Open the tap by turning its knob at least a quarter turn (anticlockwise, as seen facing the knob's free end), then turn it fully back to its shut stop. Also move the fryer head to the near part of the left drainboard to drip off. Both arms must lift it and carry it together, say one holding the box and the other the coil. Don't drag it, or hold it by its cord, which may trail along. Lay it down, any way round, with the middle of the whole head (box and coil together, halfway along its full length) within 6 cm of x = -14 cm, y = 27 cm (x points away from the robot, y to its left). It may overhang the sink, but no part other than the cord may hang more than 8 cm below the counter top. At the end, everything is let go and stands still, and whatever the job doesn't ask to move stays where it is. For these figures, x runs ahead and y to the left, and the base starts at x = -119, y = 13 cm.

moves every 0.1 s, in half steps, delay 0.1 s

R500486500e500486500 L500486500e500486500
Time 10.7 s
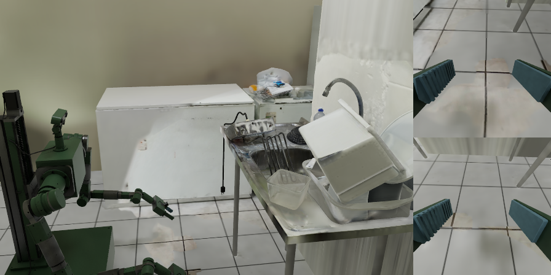C520 R490819591574567510515498401086e356786564 L442837789572568513519499402086e306789769 E500517

R498472498e500472500 L507464493e505472497
R498464498e500464500 L507454493e505464497
R500464500e500462500 L507456495e502464498
R500464500e500462500 L507458495e502464498
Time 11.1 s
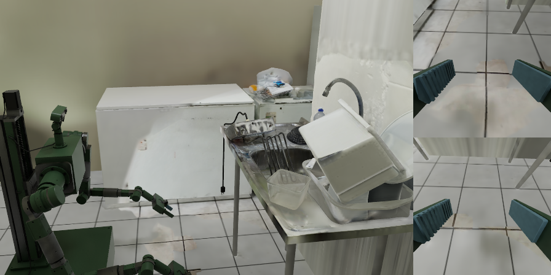C520 R490814591574567510515498401086e356781564 L441833790572568514519500402086e306784769 E500517

R498464500e500464500 L505458495e502464498
R498464498e500464500 L505458495e502464498
R500466498e500462500 L505458495e502464498
R500464500e500462500 L505458495e502462498
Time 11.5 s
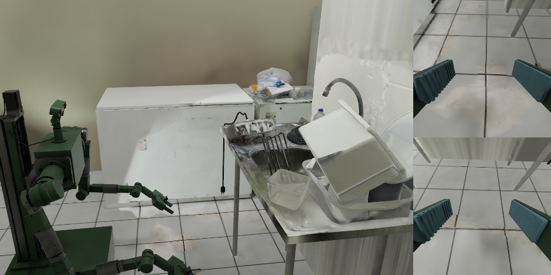C520 R490807591574567510515498401086e356774564 L441826790572568513519500402086e306777769 E500517

R498464500e500464500 L505456495e502464498
R498464500e500464498 L505456497e502464498
R500466498e500464498 L505458497e502464498
R500464498e500462500 L505458495e502462498
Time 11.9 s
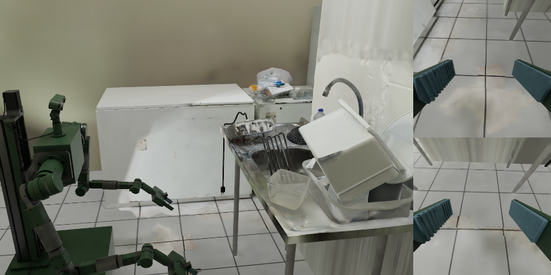C520 R490800591574567510515498401086e356767564 L442819790572568513519500402086e306770769 E500517

R500464500e500464500 L505458495e502464498
R498464500e500464500 L505458495e502464498
R498464498e498464500 L505458495e502464498
R500464498e500462500 L505458495e502462498
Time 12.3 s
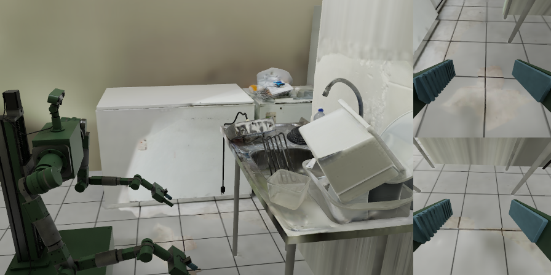C520 R490793591574567510515498401086e356760564 L442812790572568513519500402086e306763769 E500517

R500464498e500462500 L505458495e502464498
R500464500e500464500 L505458495e502464498
R498464500e500464500 L505458497e502464498
R498464500e498464500 L505458495e502464498
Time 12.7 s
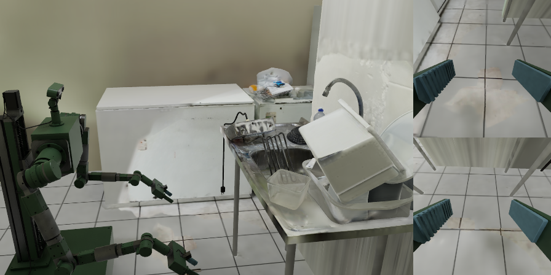C520 R490786591574567510515498401086e356753564 L442805790572568513519500402086e306756769 E500517

R500464500e500464500 L507456495e502464498
R500464498e500462498 L505458495e502464498
R498464498e498462498 L505458497e502462498
R498464498e500464500 L505458497e502464498
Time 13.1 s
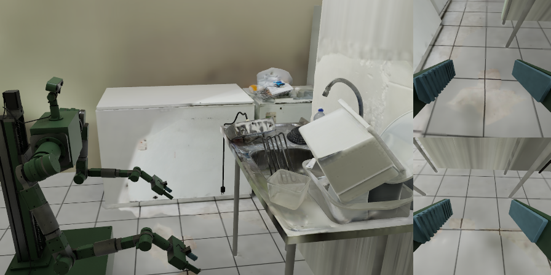C520 R490779591574567510515498401086e356746564 L442798790572568514519500402086e306749769 E500517

R500464500e500464500 L505458495e502464498
R500464500e500464500 L505458495e502464498
R500464500e500462500 L505456495e502462498
R498466498e498464500 L505458495e502464498
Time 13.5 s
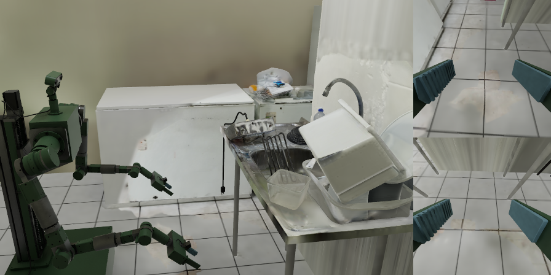C520 R490772591574567510515498401086e356739564 L442791790572568514519500402086e306742769 E500517

R498464498e498464500 L507458495e502464498
R498464500e500464500 L505458495e502464498
R500464500e500462500 L505456495e502462498
R500464500e500462500 L505458497e502464498
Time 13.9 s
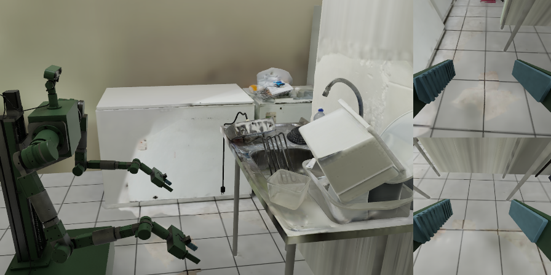C520 R490765591574567510515498401086e356732564 L442784790572568514519500402086e306735769 E500517

R500464498e500464498 L505458497e502464498
R500464498e500464498 L505458495e502464498
R498464500e498464500 L505458495e502464498
R498464500e498464500 L507456495e502464498
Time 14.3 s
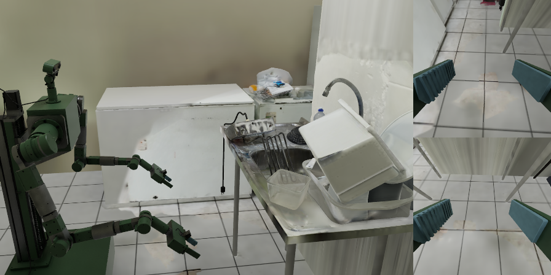C520 R490759591574567510515498401086e356726564 L442778790572568514519500402086e306729769 E500517

R500464498e500464500 L505458495e502464498
R500464498e500462500 L505458495e502462498
R498464500e498462500 L505458495e502462498
R498464500e498464500 L505458495e502464498
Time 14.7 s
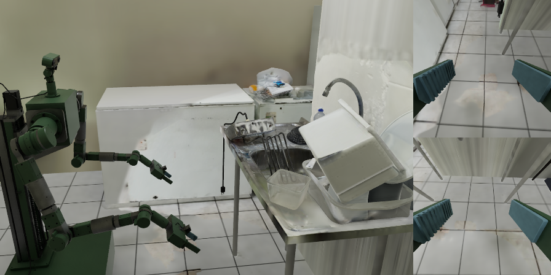C520 R490751591574567510515498401086e356718564 L441770790572568514519500402086e306721769 E500517

R500466500e500464500 L505458495e502464498
R500468498e500466500 L505460495e503466496
R498480498e500480500 L504476499e502480498
R498494500e500494498 L502490498e502494500
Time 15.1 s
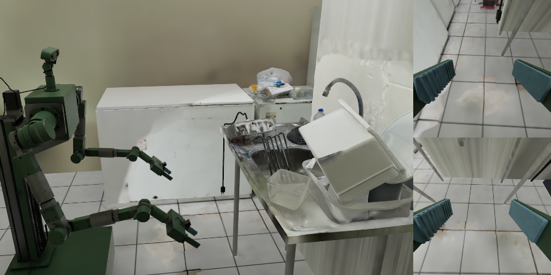C520 R490744591574567510515498401086e356712564 L442763789572568513519499402086e306715769 E500517

Re500500498 L502496498e500500500
Re500500500 Le500500498
Re500500500 Le500500498
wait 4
R484478487497496491500
R467458476495494483500
R445436463494492477500
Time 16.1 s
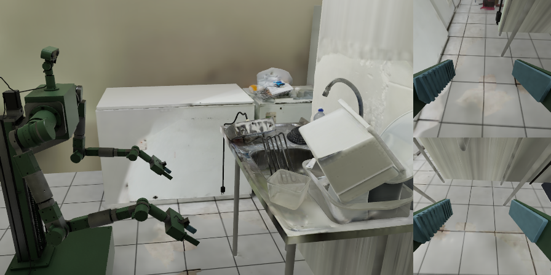C520 R490742591575565511516498401086e355712562 L442763789572568513519499402086e306714769 E500517

R431420454492488472500
R424414447490488472500
R422410445490490476500
R424406443489490478500
